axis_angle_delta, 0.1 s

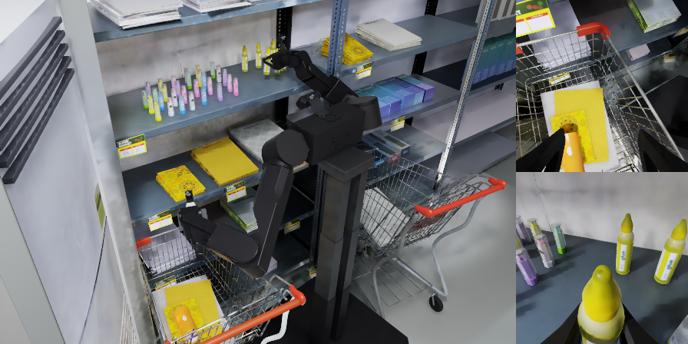R 537 -190 496, 94 23 -24, 23 -97 -2, 28. L 226 432 102, 50 -37 -78, -50 -86 9, 58. Camera -904 1084 1214, 63 -53 -56, -65 -76 0

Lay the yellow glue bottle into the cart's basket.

right position: -7.6 0.9 -0.4; rotation: 0.09 -0.55 0.83 9.1; gripper: 0.0
left position: 1.1 -6.1 2.8; rotation: -0.54 -0.65 -0.53 13.9; gripper: 6.0
